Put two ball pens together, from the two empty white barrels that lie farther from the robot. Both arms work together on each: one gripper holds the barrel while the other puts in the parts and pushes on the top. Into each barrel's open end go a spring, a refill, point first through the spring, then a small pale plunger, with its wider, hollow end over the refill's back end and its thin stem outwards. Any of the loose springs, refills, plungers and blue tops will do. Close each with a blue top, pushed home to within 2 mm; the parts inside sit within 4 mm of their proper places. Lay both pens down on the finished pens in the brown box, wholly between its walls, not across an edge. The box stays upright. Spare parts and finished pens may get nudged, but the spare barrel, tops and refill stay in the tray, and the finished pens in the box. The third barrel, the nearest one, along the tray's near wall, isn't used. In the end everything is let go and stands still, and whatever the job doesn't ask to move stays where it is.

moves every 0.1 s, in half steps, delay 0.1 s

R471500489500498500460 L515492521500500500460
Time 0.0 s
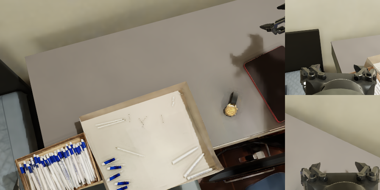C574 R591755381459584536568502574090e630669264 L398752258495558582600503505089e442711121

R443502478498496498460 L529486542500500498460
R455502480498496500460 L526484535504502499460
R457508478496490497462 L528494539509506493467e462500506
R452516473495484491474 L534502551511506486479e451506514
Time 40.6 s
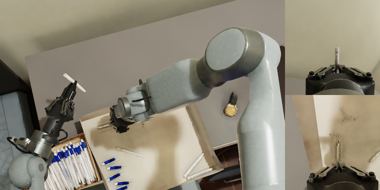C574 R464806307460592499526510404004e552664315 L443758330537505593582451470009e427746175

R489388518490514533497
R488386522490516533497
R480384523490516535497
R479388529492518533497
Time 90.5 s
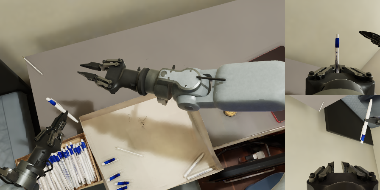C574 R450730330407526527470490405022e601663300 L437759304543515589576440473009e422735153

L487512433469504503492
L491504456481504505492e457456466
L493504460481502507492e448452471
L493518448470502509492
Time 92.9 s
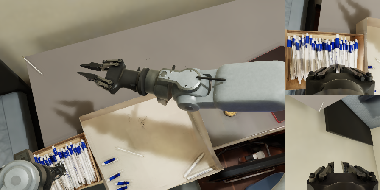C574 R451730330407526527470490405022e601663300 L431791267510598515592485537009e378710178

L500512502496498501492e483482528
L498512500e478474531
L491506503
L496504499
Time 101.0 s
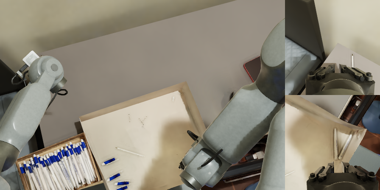C574 R532795264500600499574499433022e569650312 L398806356460585534567502574015e403712250

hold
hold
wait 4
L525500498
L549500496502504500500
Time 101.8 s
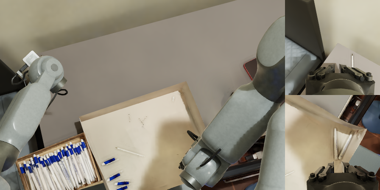C574 R532795264500600499574499433022e568649312 L399806356459585534566502575015e404712250

L563502499502508500500
L551502497
L539500499
L522500500
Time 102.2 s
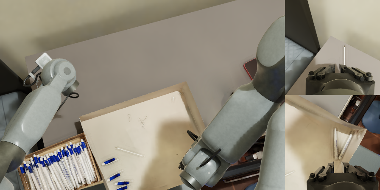C574 R532795264500600499574499433022e567649312 L409806356460585536569502573015e405714250

L518500499500504500500
L519502497
L519502497
L516502499
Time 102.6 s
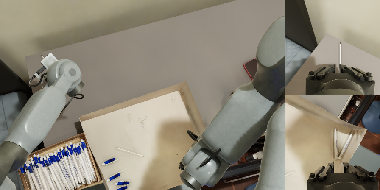C574 R532795264500600499574499433022e567649312 L413806355461585536570502572015e406714250

L516500499
L514500498500502500500
L514500498
L514500500
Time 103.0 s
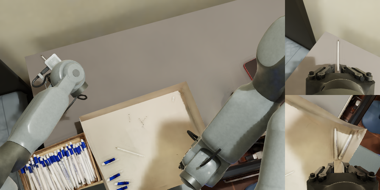C574 R532795264500600499574499433022e567649312 L415806355461585536570502571015e407714250

L510502500
L504502499
hold
hold
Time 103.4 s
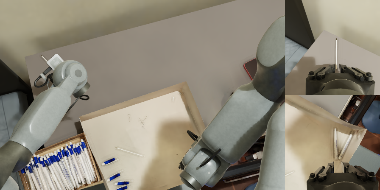C574 R532795264500600499574499433022e567649312 L417806355461585537571502571015e408715251

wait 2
L488510510500502500500
L481516517
L475516516500502500500
L483510513
L488510510
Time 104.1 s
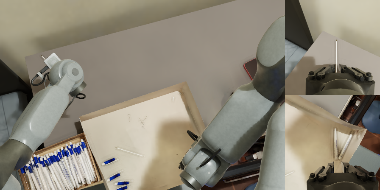C574 R532795264500600499574499433022e567649312 L413810357462585537572501570015e409715252

L494512511
L492510509
L491508507
L493508505
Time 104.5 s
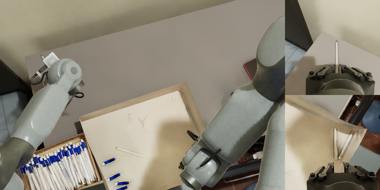C574 R532795264500600499574499433022e567649312 L412812359462585537572501570015e411715253

L497508506
L497508504
L500508502
L500504500
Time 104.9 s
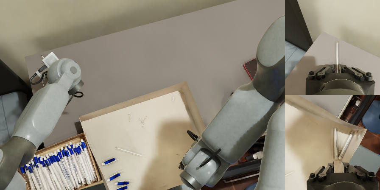C574 R532795264500600499574499433022e567649312 L412813360462585537572501570015e412715253

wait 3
L502502500
L500504500
hold
hold
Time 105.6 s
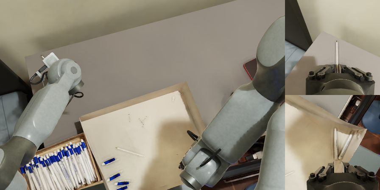C574 R532795264500600499574499433022e567649312 L412814359462585537572501570015e412715253

hold
hold
L500502500
L500504500
L500504500
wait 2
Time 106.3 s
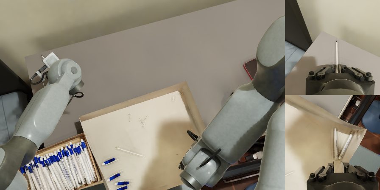C574 R532795264500600499574499433022e567649312 L412814360462585538572501569015e412715254

L500504498
L500504498
L500504498
L500504498
L501504496
L501502496
L501502496
L501502496
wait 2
L500504498498500500485
L500504498500500500485
L502502500500500500493
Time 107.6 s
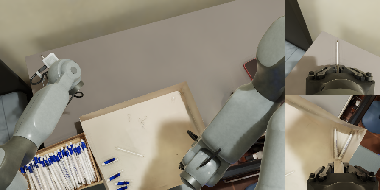C574 R532795264500600499574499433022e567649312 L412814360462585537572501570001e412715254

hold
hold
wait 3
L505472495500502500500
L512444488500504500499
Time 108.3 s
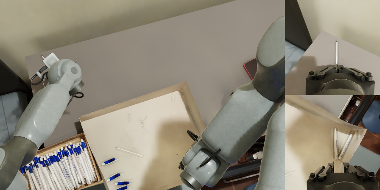C574 R532795264500600499574499433022e567649312 L412814358462585536572502569001e410714252

L522424490502520500500
L534416494504536499499
L537422484504540501500
L544428479504538501500e442482458
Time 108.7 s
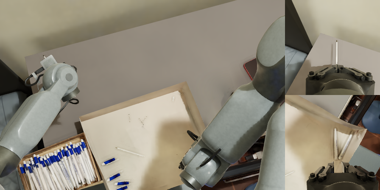C574 R532795264500600499574499433022e567649312 L416801353470585542584503554001e398711245

L553434475504540499500e450484459
L552440470502538498500
L549448466502538500499
L552450468504538499499
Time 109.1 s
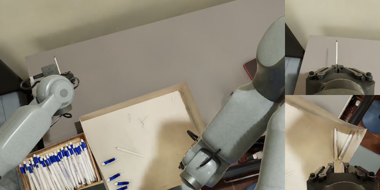C574 R532795264500600499574499433022e567649312 L427791345484586549596502529001e388707238

L532466481504522499500
L532468481504522501500
L544464471502532500500e469454493
L530472481502522500500e473452501
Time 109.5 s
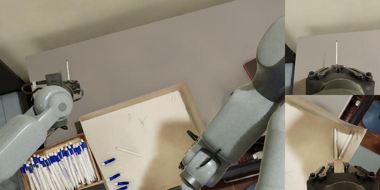C574 R532795264500600499574499433022e567649312 L435787337495586551600501509001e383703233

L530472481504522501500
L542474467504532501500
L528478477502522500500
L532478477502522500499e485460505
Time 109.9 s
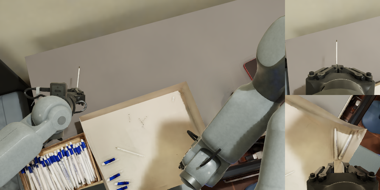C574 R532795264500600499574499433022e567649312 L442784331503586552600501492001e378696232

L544476469504532501500e483450505
L528480478504522503500
L531486475502522500499
L544484467502532500499e491460507
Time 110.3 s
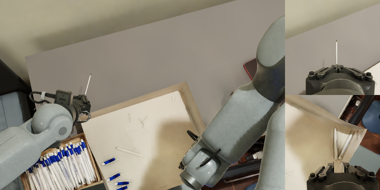C574 R532795264500600499574499433022e567649312 L449782324513585551596501474001e376689232

L530486477502522500499e493456515
L530488479504522501499
L544492467504532501499
L533492475502522500499
